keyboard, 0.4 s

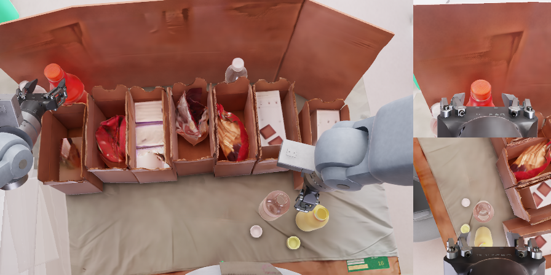R 207 854 154, -1 100 0, 27 0 96, 65. L -386 868 429, -2 57 82, 100 0 3, 67. Camera 1172, 0 95 31, 100 0 0

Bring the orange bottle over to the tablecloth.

L> a1 f16 w25
